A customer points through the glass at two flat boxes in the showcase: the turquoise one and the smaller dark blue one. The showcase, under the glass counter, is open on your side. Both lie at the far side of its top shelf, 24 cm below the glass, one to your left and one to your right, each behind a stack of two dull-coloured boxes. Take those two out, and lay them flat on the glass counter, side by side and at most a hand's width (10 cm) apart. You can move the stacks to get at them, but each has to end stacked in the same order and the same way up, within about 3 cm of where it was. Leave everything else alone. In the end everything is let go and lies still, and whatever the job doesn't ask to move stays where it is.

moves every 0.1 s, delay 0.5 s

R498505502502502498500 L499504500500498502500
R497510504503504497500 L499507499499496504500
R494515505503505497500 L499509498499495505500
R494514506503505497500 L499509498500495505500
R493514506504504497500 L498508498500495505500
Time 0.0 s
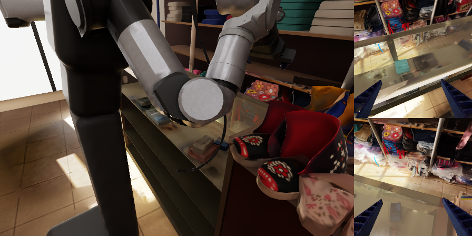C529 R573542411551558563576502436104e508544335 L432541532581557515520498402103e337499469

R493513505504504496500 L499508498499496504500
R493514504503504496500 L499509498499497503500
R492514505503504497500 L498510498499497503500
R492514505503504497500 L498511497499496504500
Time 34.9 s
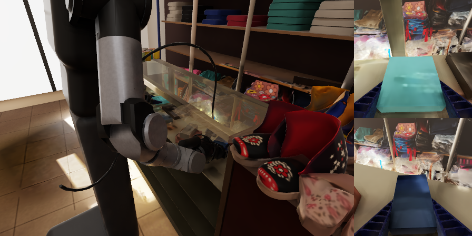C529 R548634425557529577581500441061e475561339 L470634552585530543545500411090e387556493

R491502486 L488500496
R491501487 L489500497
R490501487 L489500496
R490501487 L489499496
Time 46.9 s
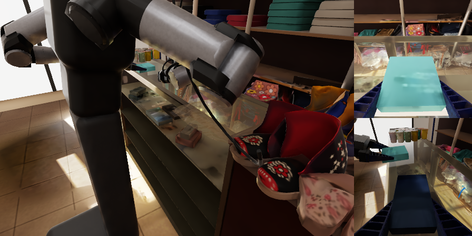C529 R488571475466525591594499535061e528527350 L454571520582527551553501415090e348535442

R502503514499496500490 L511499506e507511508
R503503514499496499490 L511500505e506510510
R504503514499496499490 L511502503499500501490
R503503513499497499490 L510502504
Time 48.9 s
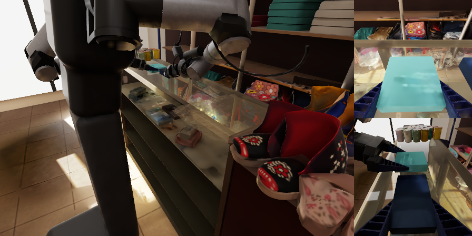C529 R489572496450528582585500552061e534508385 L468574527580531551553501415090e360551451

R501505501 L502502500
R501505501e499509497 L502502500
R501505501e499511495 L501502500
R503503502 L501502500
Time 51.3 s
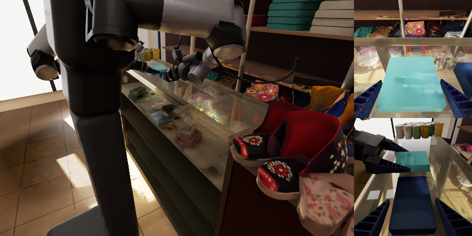C529 R489577498449528581585500553080e533512387 L469577528580531551553501415102e359551454

R507491490 L493492496
R505491490 L493492497
R504492488500501499500 L492492497
R503494487 L492492497
R502494487501502501500 L492492497
R500496487501503501500e502507478 L491493498
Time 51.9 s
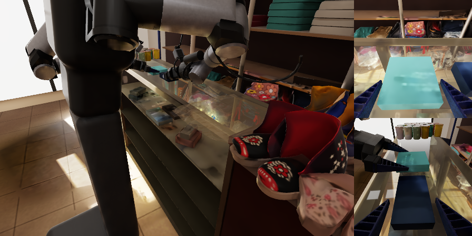C529 R491574496449528581585500553080e534511384 L468575527581531551553500415102e358549453

R499498485500504501500 L490495499
R497497485501504501500 L489496499
R497497486501503501500 L489495499
R497498486500503501500 L489496499501499499500
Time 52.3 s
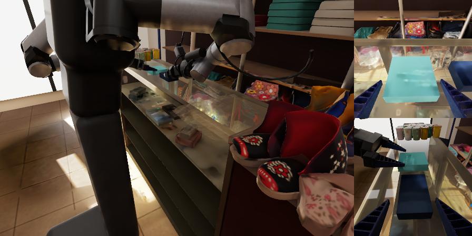C529 R492572491451528582586499552080e535509378 L465572525580531551553500415102e355546452

R498498486501504501500 L489497500
R497498485501504501500 L488499500
R497499485500504501500 L488499501
R497498486501504501500 L488500500501500499500
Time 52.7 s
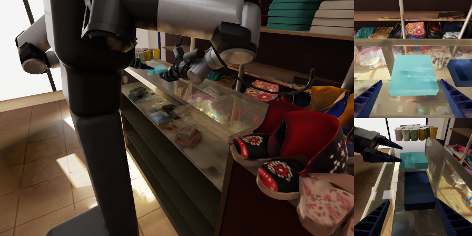C529 R491571485455527585588499547080e535513369 L461571525581531551553500415102e351541451

R497498485501504501500 L488500500
R498498485501504501500 L488501500
R498498486501504500500 L489499501
R498499486501504500500 L488499501500499500500
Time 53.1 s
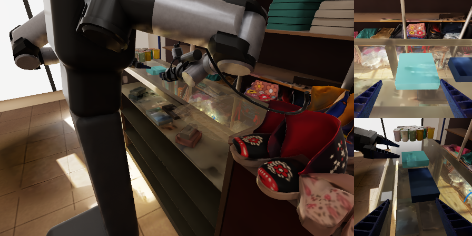C529 R491571479459527587591499542080e534517360 L457570524581530551554500416102e348536450

R497498485501504501500 L488499500
R498499485500504501500 L488499500501499499500
R498499485500504501500 L488499501
R498498486501504500500 L488501500
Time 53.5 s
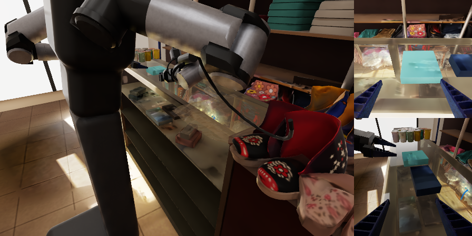C529 R490570473465525590593499536080e530523349 L452569524581528551554500416102e344530449

R498499485501504500500 L488500500
R498499485501504501500 L488499500
R498499485501504501500 L488499500501499499500
R498499486500504500523 L489499501
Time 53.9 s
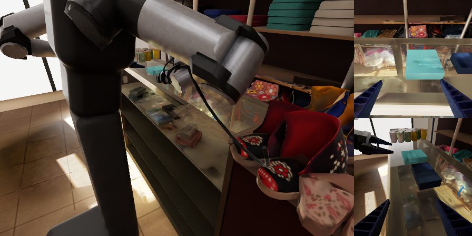C529 R489570468469524592595499532080e525527341 L448569524581527552554500416102e342525449

R498499486500504500523 L488501500
R497498485501504500514 L488500500
R498499485501504501500 L488500500
R498499485501504501500 L488499501
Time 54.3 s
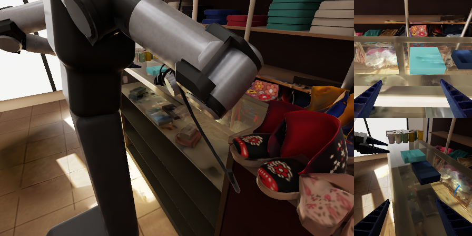C529 R488570461475523594597499526085e518530332 L443568524581526553555500416102e339518450

R498499485501504500500 L488499501501499499500
R497499485500504500500 L488500501
R498499486500504500500 L489501500
R498499486501504500500 L489501500
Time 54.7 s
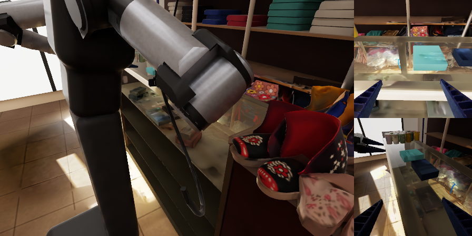C529 R487569456480522595598499521103e511531325 L439568524581526553555500416102e338514450

R498499485501504501500 L489502501
R498499485501504501500 L488503502500499500500
R498498485501504500500 L488502502
R497499485500504500500 L490504502500499500500
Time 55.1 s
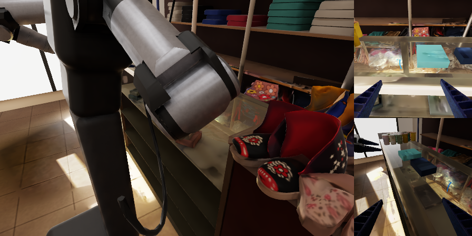C529 R487569449486521597599499515103e502531317 L434568524581524554556500417102e337509450

R497498486501504501500 L491506503501499500500
R498498486501504501500 L491507504
R498499486501504500500 L492506504500498500500
R498499486501504500500 L494507504
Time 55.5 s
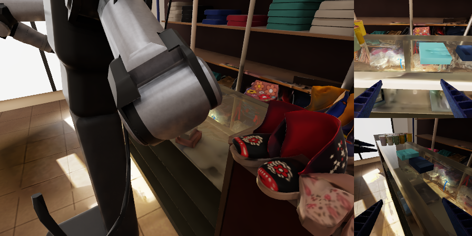C529 R486569444491519598600499510103e495530312 L430568525580524555556500417102e337506451

R498499486501504500500 L495508505500498500500
R498499485500504500500 L495509506
R498499486500504500500 L496509505500498500500
R498498486501504500500 L497509505
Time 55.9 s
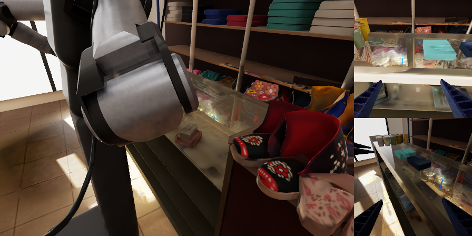C529 R485568438497518598600499504103e485526306 L426571526579524556558500418102e337507452

R498499486501504501500 L498509505500498500500
R498500485501504501500 L499509506
R499500485501504500500 L499510506500498500500
R499500485500504500500 L498510506
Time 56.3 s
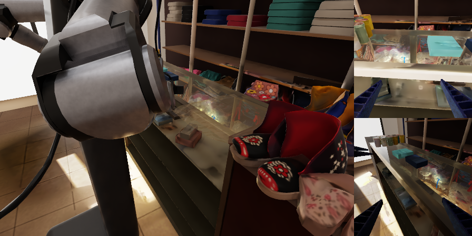C529 R484568432502517598600499498103e477521303 L424575528578524558560500420102e337509452

R498500485500504500500 L498510505500498500500
R498500485500504500500 L499509505500498501500
R498501485500504500500 L499509505
R499502486500504500500 L499509506500498500500
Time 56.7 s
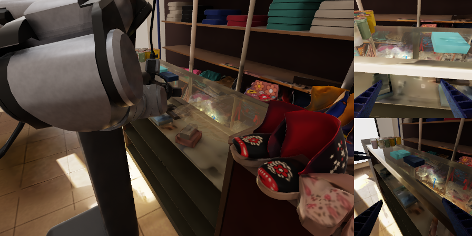C529 R483567426507516598600500493103e469516300 L423579530576525560562500421102e338513452

R500503486500505500500 L499510506
R500504486501505500500 L499510506499498500500e502508504
R500507487500504500500 L499509506
R501510488499504500500 L499509505500498500500
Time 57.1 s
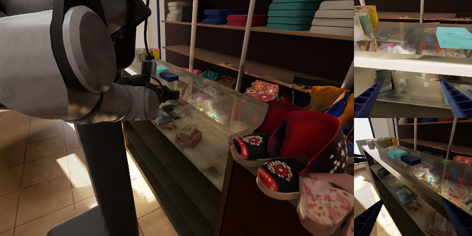C529 R482567421512515598599499488103e464512299 L423582532575525561563501422102e338516452

R503511491499504500500 L499510505
R503513493499504500500 L499510505500498501500
R504514497499503500500 L499509506
R504514501499503501500 L499509506500498500500
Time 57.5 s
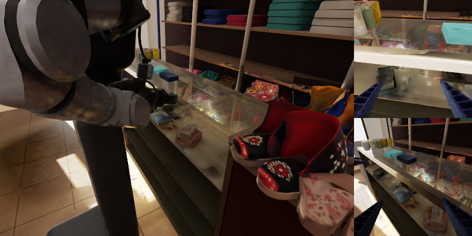C529 R482569415519515597598500481103e457509299 L422586535573526563565500424102e339520453

R505514502 L499510506
R504514502499502501500 L499510506499498500500
R505514502 L499509506
R504513503499502500500 L499509505500498500500
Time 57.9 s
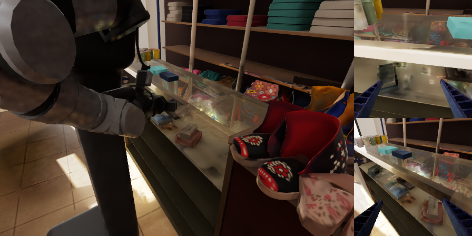C529 R484574413524516596597499476103e454510300 L421590537571527565567501426102e341523454

R505514503499502500500 L498510505
R504514503499502501500 L499510505500498500500
R505514503 L499509506499498501500
R505514503499502501500 L499509506
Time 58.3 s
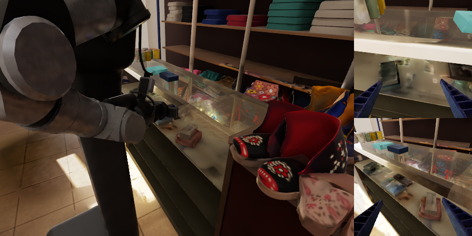C529 R486580413526518595596499473103e453515302 L421594539570528566569500427102e342526455

R505514503 L499509507500498500500
R504514503499502501500 L499510506
R504514503499502501500 L499510505500498500500
R504513503499502501500 L499509505
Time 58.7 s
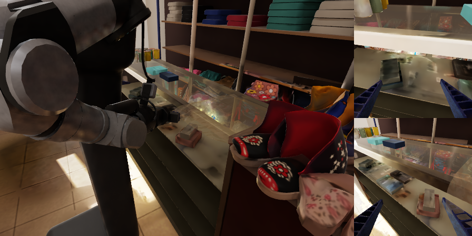C529 R488585414529519594596499471103e452520304 L420598541568529567570500429102e343530455

R505514503499502501500 L499509505500498500500
R505514504499502501500 L499510506
R504514504 L499510506499498500500
R504513503499502500500 L500510506
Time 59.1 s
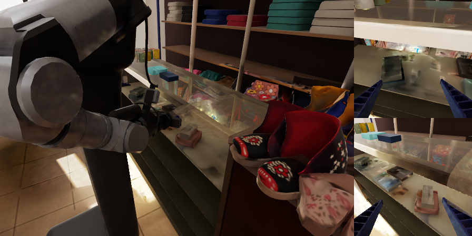C529 R490591415531521593595499468103e451525306 L419602543566529569572500431102e345533456

R505514503 L499509506500498500500
R504514503499502501500 L499510505500498500500
R505513503 L499509505500498500500
R504513504499502501500 L500509505500498500500
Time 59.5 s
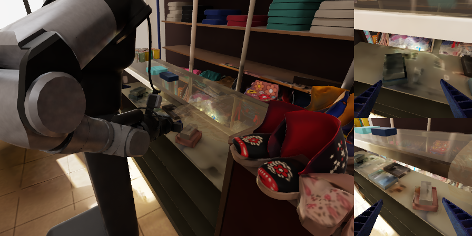C529 R491596416533522592594500467103e450529308 L419606545565530570573500432102e346535457

R505514504 L500509505500498500500
R504514503499502501500 L499510505499498501500
R505514503498502501500 L499510506
R504514504 L499509506500498500500
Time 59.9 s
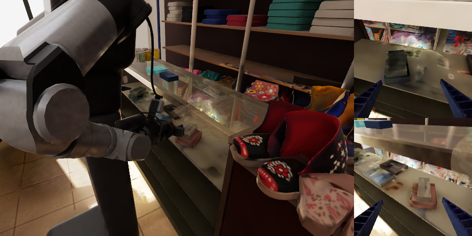C529 R494602417535524590593499464103e450533310 L418610547563530572575500434102e349539458

R505513504499501501500 L499509506
R505514503499502501500 L499510505500498500500
R504513503 L500510505
R504514503499502501500 L500510505499498500500
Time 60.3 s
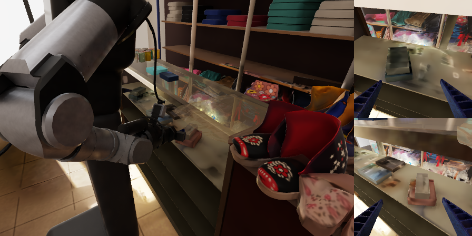C529 R495607418537526589592499462103e450537313 L418613549561532573577501436102e350541459

R505513504 L499510506
R505514504499502501500 L499510506499498500500
R505514503 L499509506
R504513503499502500500 L500509505500498500500
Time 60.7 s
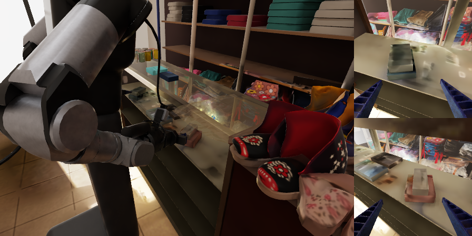C529 R497613419539528588592499460103e450541316 L417617551559532574578501438102e352544460

R504512503 L500509505
R504510503499501501500 L500508504500498500500
R504509502 L499507504
R504508503500502501500 L500506503e503502506
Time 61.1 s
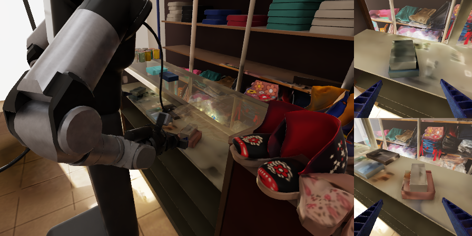C529 R499618420541530586590500457103e450544319 L416621554557533575579500439102e355546462

R503507502 L500504503
R503506502 L501504502500499500500
R503506501499501500500 L500504503
R503505502 L501504503
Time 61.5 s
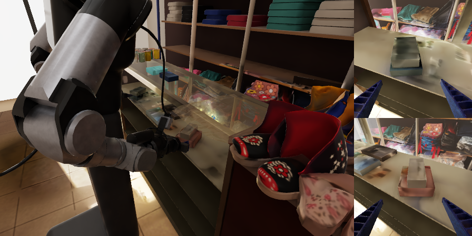C529 R501623421542531585590500456103e450547322 L416625555555533577581500441102e357548464

R503505501 L500504503
R503505501 L501503502499499500500
R503504502 L500503502
R503503502 L501501502
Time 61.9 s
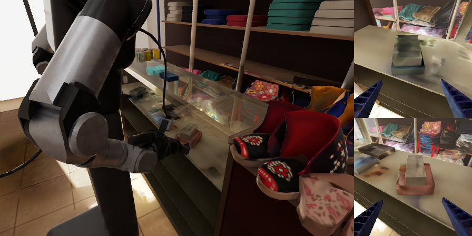C529 R501626422543532584589500454103e450549324 L415627556554533577582501442102e358549465

R502503502500501501500 L501502502
R501503501 L501502501
R502503501 L501502502
R502503501 L501502502
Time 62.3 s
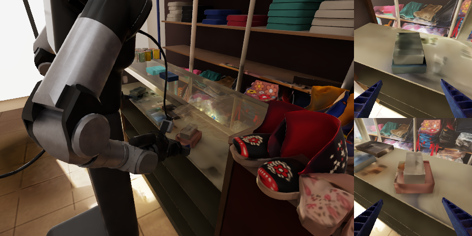C529 R502628422543532584589499454103e450550325 L415628557554534577582500443102e359550466

R502502502500501500500 L501502502
R502503501 L501502501500499500500
R502503501 L501502501
R503503501 L501501501
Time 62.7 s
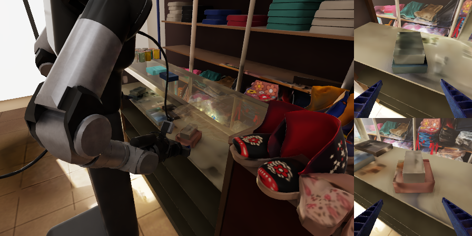C529 R502629422544533584589500454103e450551326 L415629558554534577582500443102e359550466

R503502501 L500502502
R502502501500501500500 L501502502
R502502501 L501502502
R501501501
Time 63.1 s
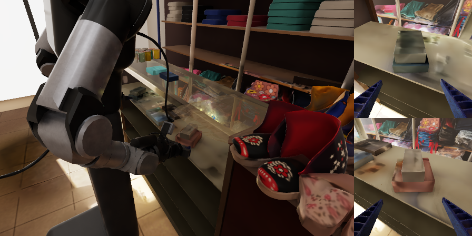C529 R503630423544533583588500453103e451552327 L415630558553534578583500444102e360551467

hold
hold
hold
hold
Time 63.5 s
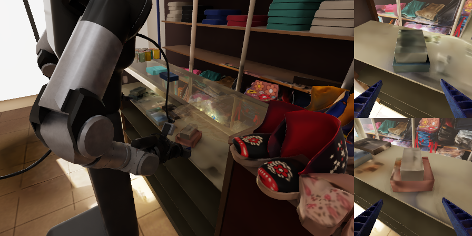C529 R503631423545533583588500453103e451552327 L415631559553534578583500444102e361551467

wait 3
R503503504 L503503504500499500500
R505506508 L506506508500498500500
R505508510 L508508510500497500500
R505508510499500501500 L507508510
R504506509 L506506509
R504503509 L505503509
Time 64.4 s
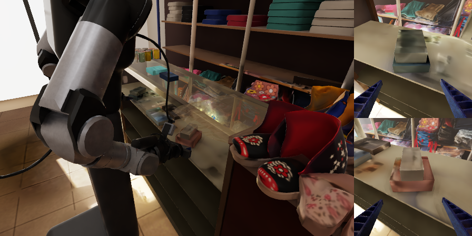C529 R504632424545533583588500452103e451553329 L416631560552534578583500444102e363552468

R504503510 L506502511
R505502511 L507502512
R505502511 L508503513
R505503511 L508503513
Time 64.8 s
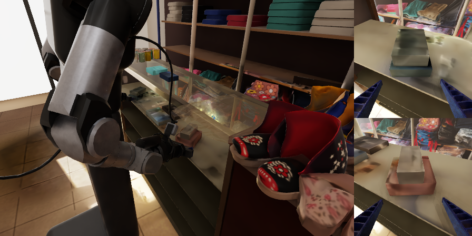C529 R506634428545534583588500452103e453556332 L418634563551534579584500446102e366555470

R505503511 L508502512
R505503510 L507502511
R505502508 L506502510
R504502507 L505502509
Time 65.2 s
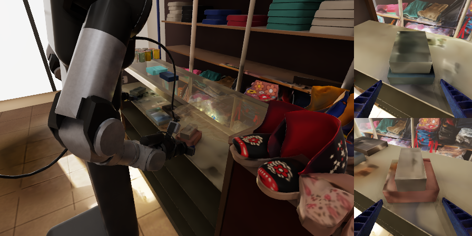C529 R509635432545534583588500452103e455558335 L421635568551534579584500446102e370556474

R504502507 L505502508
R502502504 L503501505
R502502503 L503501505
R502502504 L502501506
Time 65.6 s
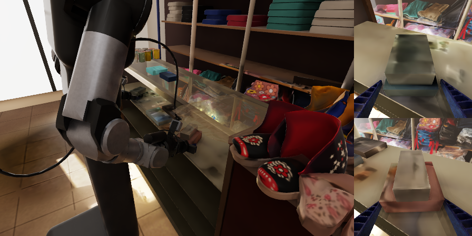C529 R511636436545534583588500452103e456560338 L425635573551534579584500446102e374557478

R503501505 L504501506
R503501505 L503501505
R503502504 L503501505
R502502504 L503500505
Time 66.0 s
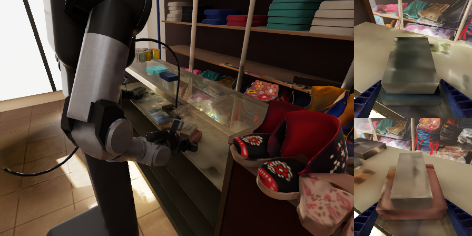C529 R512636438545534583588500452103e457560340 L426636575551534579584500446102e376557481

R501502503 L503501504
R501501502 L502501503
R502501502 L501501503
R502501502 L502500503
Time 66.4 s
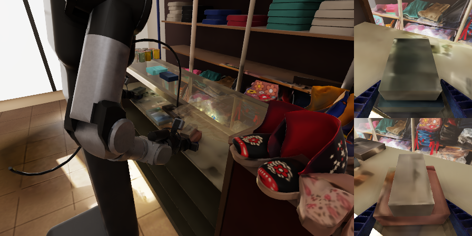C529 R513636440545534583588500452103e458561341 L427636577551534579584500446102e378557483

R501501502 L502500503
L501501502
R500501500500500500460 L500501501500500500460
R500501500500500500460 L500500500500500500460
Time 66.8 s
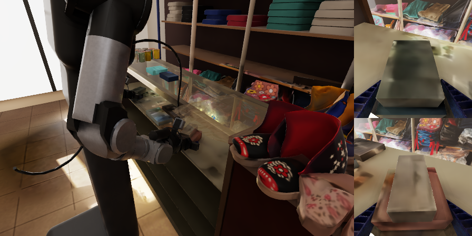C529 R514637442545534583588500452103e458562342 L428636579551534579584500446102e380557484

R500501500500500500460 L500500500500500500460
R500501500500500500460 L500500500500500500460
R500501500500500500460 L499500500500499500460
L499500500500499500460
